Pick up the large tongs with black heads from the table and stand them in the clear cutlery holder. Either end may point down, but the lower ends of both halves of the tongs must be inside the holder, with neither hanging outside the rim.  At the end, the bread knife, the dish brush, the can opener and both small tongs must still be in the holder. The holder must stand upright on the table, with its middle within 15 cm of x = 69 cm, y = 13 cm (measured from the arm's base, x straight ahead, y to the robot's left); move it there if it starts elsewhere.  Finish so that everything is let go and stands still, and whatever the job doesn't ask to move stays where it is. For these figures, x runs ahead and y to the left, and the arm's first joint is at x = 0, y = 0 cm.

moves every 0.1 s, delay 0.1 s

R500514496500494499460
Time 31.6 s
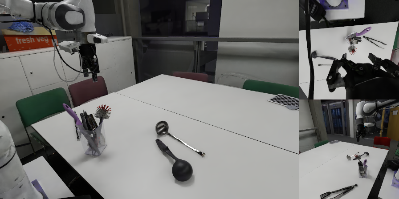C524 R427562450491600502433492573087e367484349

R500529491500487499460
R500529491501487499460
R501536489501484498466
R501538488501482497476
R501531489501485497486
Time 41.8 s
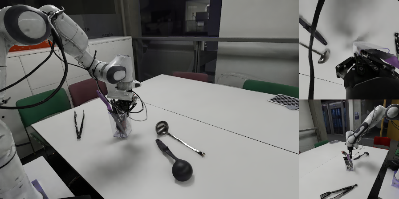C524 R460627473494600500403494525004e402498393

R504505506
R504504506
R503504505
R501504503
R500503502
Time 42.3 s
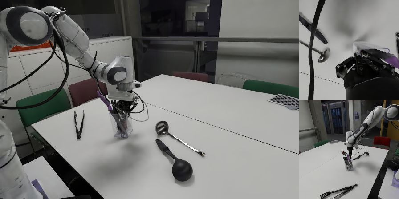C524 R461628474495600501403495522004e403499394

hold
R499501500500501501532
R499501500500501501532
R499501500500501501530
R497504497499500501521
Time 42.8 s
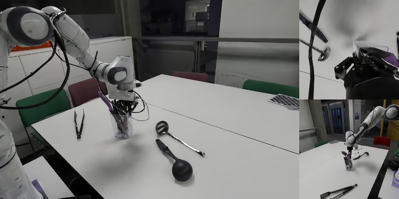C524 R462626476496600503403495523024e403499394

R496506495498500501511
R496506495
R496505495
R497503496
R498501497
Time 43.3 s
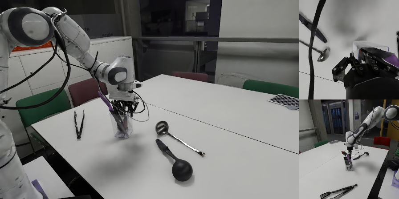C524 R461628475495600502403494523035e403500394

R498499498
R499499498
R499498499
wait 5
R500498499
R501498499
hold
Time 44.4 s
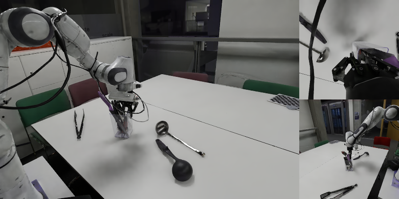C524 R461628475494600501403494523035e403500394

hold
hold
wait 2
R499479500
R499456500
R495437507499500500500
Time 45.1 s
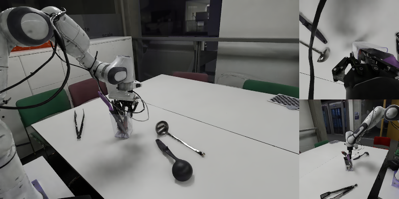C524 R461625474494600500403494523035e402498393

R491425515498499500500
R481429529495498500500
R473439541492498501500
R468459546491497501500
R468476546491496501500
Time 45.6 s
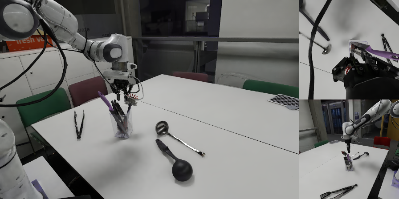C524 R454600480494600495402495521035e396494389

R471488544491496501500
R483498535493497501500
R481504534493496501500
R478506534493495502500
R470506536492494502500
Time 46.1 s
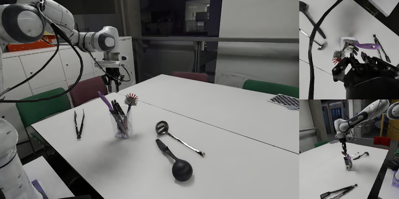C524 R441594491495598483401497516035e395498397

R476506533494495501500
R473510532495495501500
R471514530495494501500
R466517530494494501500
R473515526495495501500
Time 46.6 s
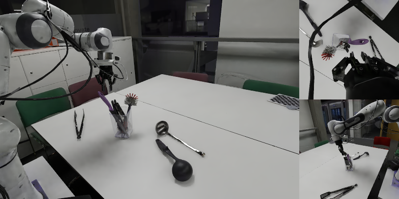C524 R428595498496597475400498509035e394503405

R471518526495495501540
R470521525495494501540
R466524526494493501540
R473521523496494501539
R471523523496494501530
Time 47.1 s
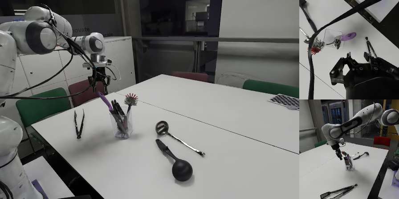C524 R416600504499595468400500501067e391509412

R470525522496494501520
R466528521495493501511
R473524519496495501500
R471527519496495501500
R470529519497494502500
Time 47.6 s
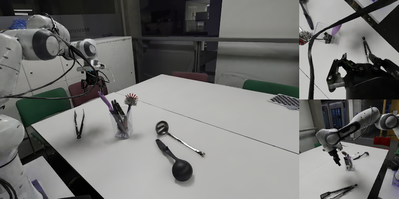C524 R405607507503593463400500494087e388515418

R466532519496493502500
R472527517497495502500
R471529517497495501500
R470530517497494501500
R466533517496494501500
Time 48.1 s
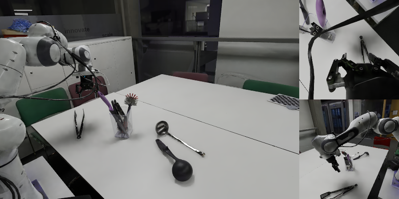C524 R393616510507591458401501485087e383522424

R472529515497495501500
R471532515497495501500
R470533515497495501500
R468535515497494502500
R472531514498495502500
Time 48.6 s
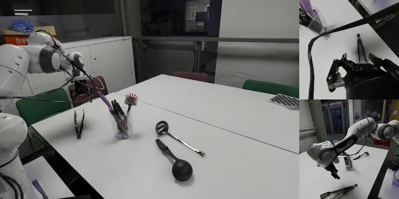C524 R381625512512588455403501477087e378531429

R475529513498496502500
R479526512498497502500
R482523512498497502500
R484522511499498502500
R486520510499498502500
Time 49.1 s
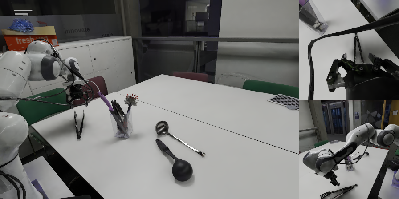C524 R373632514516587453404502472087e374539432

R488518509499498502500
R490516509
R490515508500499503500
R491515508500499503500
R491515507499499503500
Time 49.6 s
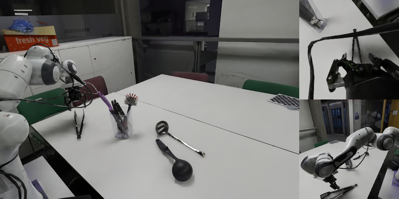C524 R370635515517586453405502469087e371544434

R493514507499499503500
R495513507500499503500
R497511506500499503500
R498509506500500503500
R498508506500500503500
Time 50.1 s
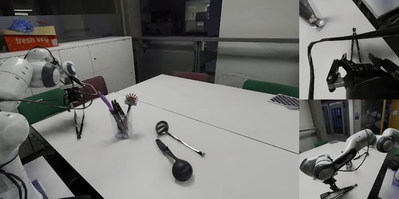C524 R369636515518586452405503469087e370547435

R498508505500500503500
R498508505500500503500
R499506504500499503500
R500503503
hold
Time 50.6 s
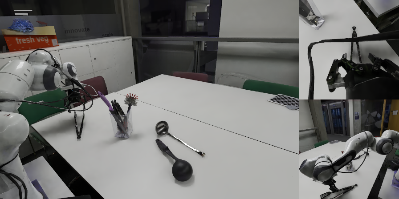C524 R368639517517586452405501468087e370550435

R501498501
R500497500
R500498499
R499499498
R499500498
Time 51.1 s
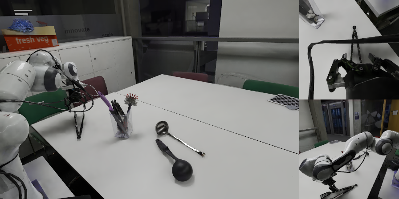C524 R368639517516586452405499468087e371551435

R500500498
R500500498
R500500498
R500500498
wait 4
R500498500
R500498500
hold
hold
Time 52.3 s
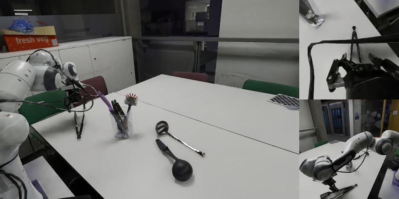C524 R368639516516586452405499468087e371551435

hold
hold
R501502502
R501501502
R501501502
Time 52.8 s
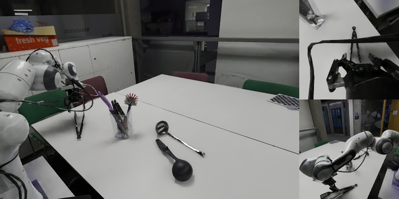C524 R368638516516586452405499468087e371550435

hold
hold
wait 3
R498516500
R497528500
R497533500
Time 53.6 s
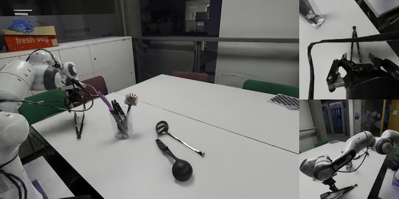C524 R368639517516586452405500468087e371551435

R497536500
R497533500
R497527502
R497522503
R497517505
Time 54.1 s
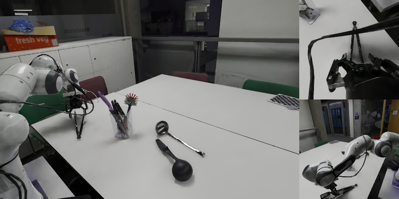C524 R368650515515586451405499468087e371556436

R497515505
R496513505
R497513505
R497513505
R498513505
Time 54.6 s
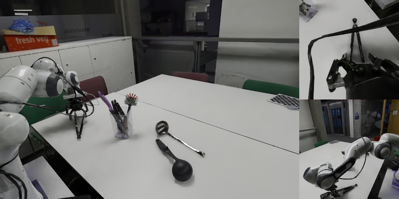C524 R367655515515586451405499468087e370559436

R498510505
R498508505
R498506505
R498504504
R498504504e497507500
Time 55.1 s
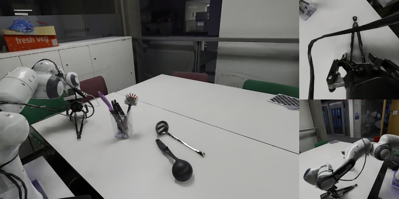C524 R367656516515586452405499469087e370561436

R498504504
R498503503
R498503501e498504500
hold
hold
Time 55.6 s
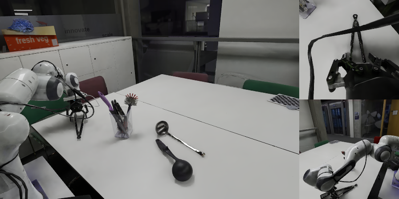C524 R367658517517587453405501468087e369563436

R500497498
R500497498
R500497498
R500498498e502494500
Re502494500
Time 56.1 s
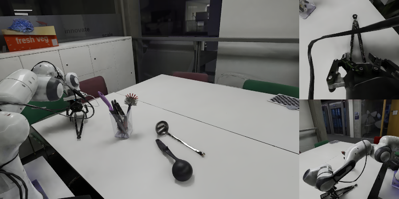C524 R367657517516586452405500469087e369564436

hold
hold
R500500499500499501460
R500500499500499501460
R500500499500499500460
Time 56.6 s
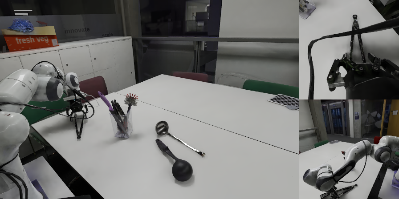C524 R367657517516586452405500468073e369564436

R500500499500499500460
R501500499500499500460
R501500499500500500460
R501501499500500500460
R501502499500500500466
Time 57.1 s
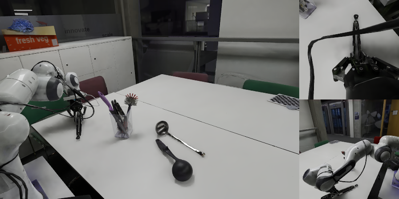C524 R367657517516586452405499468028e369563436

R501502499500500500472
R501502499500500499472
R501502500500500499472
R501502500
R501502500e500497500
R501502500e500497500
R501502500
R501502500
R501502500
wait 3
R501502500
R501502500
R501502500
R501487500
R501472500
R505456496504499500490e509435492
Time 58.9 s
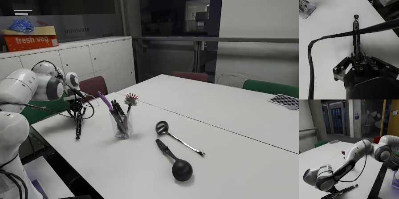C524 R367656516516586452405499468028e370560436

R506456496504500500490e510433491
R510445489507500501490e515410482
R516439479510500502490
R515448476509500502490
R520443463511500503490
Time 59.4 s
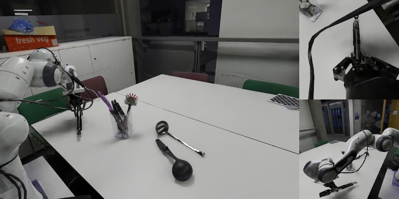C524 R370641519515591462406501466027e373539431

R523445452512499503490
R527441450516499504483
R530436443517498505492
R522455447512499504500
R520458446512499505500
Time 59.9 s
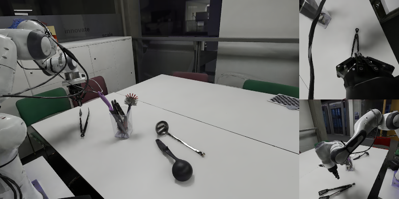C524 R380621509512597480407505465000e379509413

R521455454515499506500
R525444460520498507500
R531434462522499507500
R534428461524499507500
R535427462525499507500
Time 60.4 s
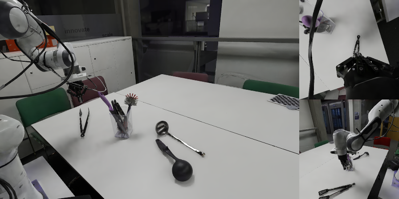C524 R390605495506600501407506464000e379491387

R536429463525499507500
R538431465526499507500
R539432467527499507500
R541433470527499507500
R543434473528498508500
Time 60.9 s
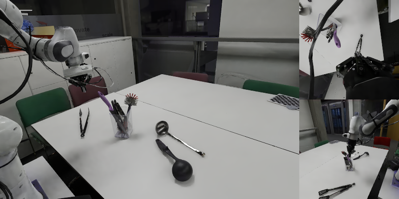C524 R404585484498596526407508465000e374484359

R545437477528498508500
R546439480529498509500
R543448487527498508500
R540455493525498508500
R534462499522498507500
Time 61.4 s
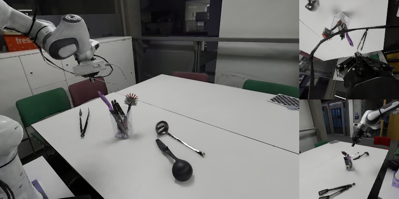C524 R424566472488582557406510467000e374486338

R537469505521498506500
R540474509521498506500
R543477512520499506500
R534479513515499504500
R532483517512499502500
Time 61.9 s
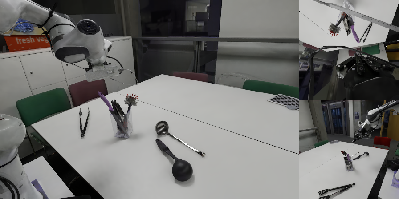C524 R437562469481566572406508468000e381487333

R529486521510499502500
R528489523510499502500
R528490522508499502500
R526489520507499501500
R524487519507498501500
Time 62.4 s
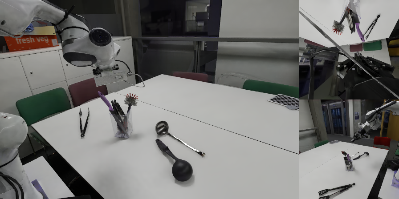C524 R443564471480560578405508469000e386487335

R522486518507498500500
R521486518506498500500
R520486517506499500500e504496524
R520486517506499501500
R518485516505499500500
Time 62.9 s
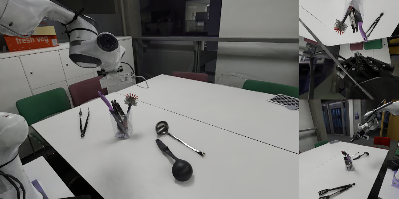C524 R446565473478556580405508469000e387486339

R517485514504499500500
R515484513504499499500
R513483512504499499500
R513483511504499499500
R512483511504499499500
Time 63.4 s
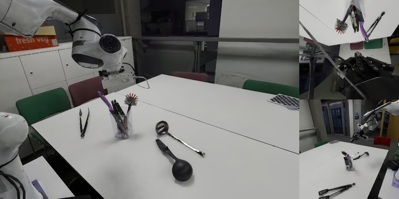C524 R447565474478555580406508468000e388486342

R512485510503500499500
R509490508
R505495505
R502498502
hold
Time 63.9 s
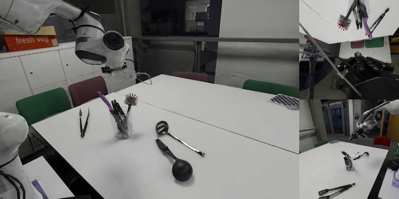C524 R451561476478554582406509468000e388485344

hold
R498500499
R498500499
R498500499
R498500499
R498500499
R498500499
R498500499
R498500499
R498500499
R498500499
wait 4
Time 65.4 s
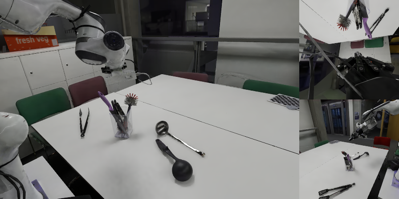C524 R450561476478553582406509468000e388485344

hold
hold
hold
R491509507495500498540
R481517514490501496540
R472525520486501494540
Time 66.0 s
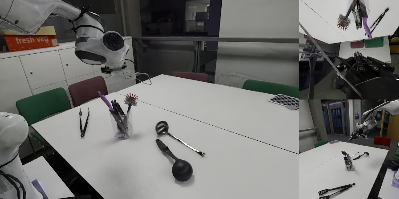C524 R448562477478555581406509468012e388485345

R475523518486501494540
R475527519485501494540
R477530518484502494540
R476534520482502494540
R482529516485502495537
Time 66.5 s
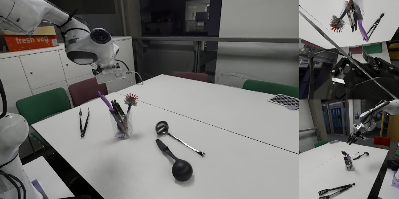C524 R437569484481567572406510466054e386485349

R481530518485503494528
R481531518484503494518
R478533521482503493509
R483528518485503495500
R484529520485503495500
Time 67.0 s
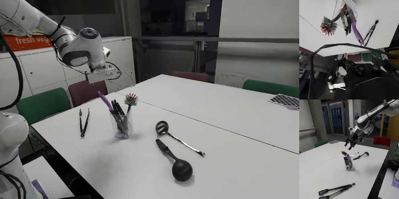C524 R425579490487581558407510465087e383484358

R486531521485504495500
R483534523483504494500
R488529520486504495500
R487531521485504495500
R486533522484504495500
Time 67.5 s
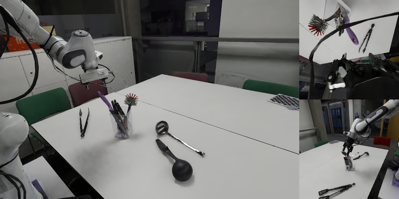C524 R416588496492589545407509465087e381485368

R482536523482504495500
R485530520485503496500
R484532521484503496500
R482534521483503496500
R479537522481504496500
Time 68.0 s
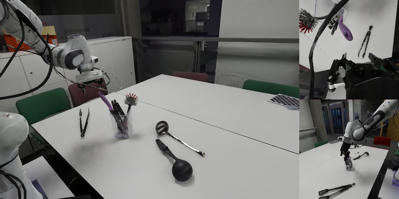C524 R407597501498595530407508465087e380488379

R483531520484504497500
R483533521484504496500
R483535521482504496500
R480538521481504495500
R485533519484504495500
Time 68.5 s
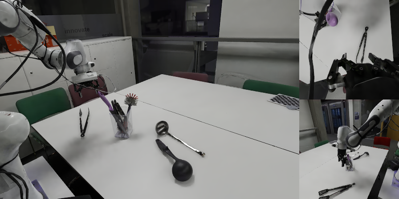C524 R397607507501599512406505466087e377493393

R485535520484504495500
R485537520483504495500
R482539521481504495500
R487533519484504495500
R486536520484504494500e497546549
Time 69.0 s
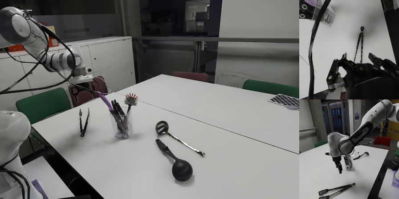C524 R388617512504600495406502467087e373503407

R485538520483505494500e497553551
R484539520482505494500
R489534519485505496500
R493533518486505496500
R496530516487505496500
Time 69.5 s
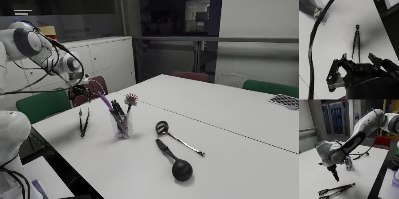C524 R379628517507597479405500469087e370517420

R497526514488505496500
R497524512490504496500
R498521510491504497500
R500518508492504497500
R501516507493504497500
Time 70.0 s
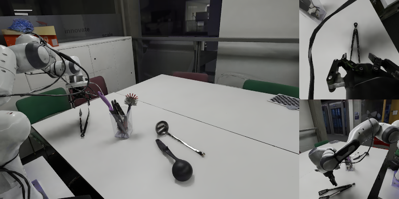C524 R375634521509595469405499470087e369530428

R501515506494504497500
R501515505494504497500
R501514504494504497500
R503513502495504498500
R504511501496504498500
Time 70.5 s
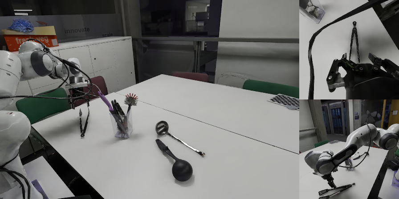C524 R373636523510593465404499471087e368537431

R506509500496504498500
R506507498496504498500
R507506498497504498500
R507506497497504499500
R508506498498503499500
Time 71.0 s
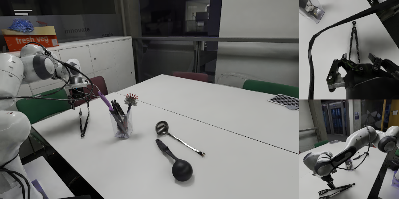C524 R373638523510593463404500472087e368541433

R507504499
R505502500
hold
R499498500
R498498500
